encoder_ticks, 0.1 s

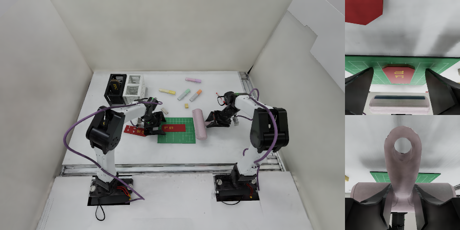R joints -1 104 66 -54 -20 88, 307 -212 57, -1 34 -94, -100 -3 0, 29. L joints -30 115 74 -42 16 -117, 317 51 14, -3 -28 -96, 100 -4 -1, 81. Camera -110 19 852, 52 -3 -85, -4 -100 0
2041,3226,2802,1433,1821,3054,29,1709,3361,2885,1575,2226,720,81

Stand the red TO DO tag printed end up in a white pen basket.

2041,3226,2802,1434,1821,3054,0,1702,3366,2895,1570,2221,714,67
